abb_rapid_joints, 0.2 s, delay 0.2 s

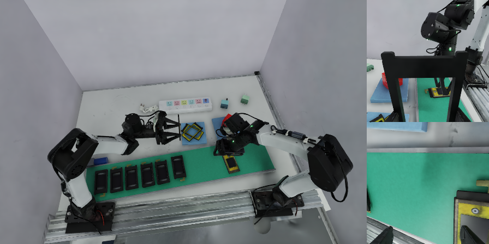R joints 36 83 49 -39 -18 34, 204 -185 96, 3 41 -91, 10 -91 -41, 71. L joints -39 107 48 59 51 -7, 272 11 217, -1 -100 -1, -99 0 12, 56. Camera -180 -6 967, 55 -1 -84, -6 -100 -3
T_ROB_R: MoveAbsJ [36.5,82.9,48.8,-39.4,-17.9,33.5], vmax, fine, tool0;
T_ROB_R: g_MoveTo 70.8;
T_ROB_L: MoveAbsJ [-38.8,107.1,48.1,58.9,51.1,-6.9], vmax, fine, tool0;
T_ROB_L: g_MoveTo 56.4;

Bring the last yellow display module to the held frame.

T_ROB_R: MoveAbsJ [39.0,85.1,49.2,-45.2,-5.1,32.9], vmax, fine, tool0;
T_ROB_R: g_MoveTo 70.5;
T_ROB_L: MoveAbsJ [-38.8,107.0,47.6,58.9,50.4,-48.1], vmax, fine, tool0;
T_ROB_L: g_MoveTo 40.9;
